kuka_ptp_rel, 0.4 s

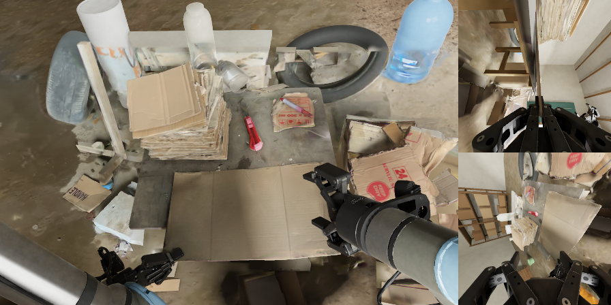R joints -19 -51 -149 -18 63 121, 354 -61 290, 66 49 -57, -55 -20 -81, 88. L joints -17 -125 -152 -80 37 86, 346 249 15, 61 -79 -2, 4 0 100, 4. Camera 0 6 864, 62 13 -77, 8 -99 -10

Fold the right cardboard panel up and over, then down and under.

R: GRIP(87.3)
L: PTP_REL {A1 0.01, A2 -1.73, A3 0.24, A4 0.98, A5 -0.10, A6 0.88}
L: GRIP(0.1)
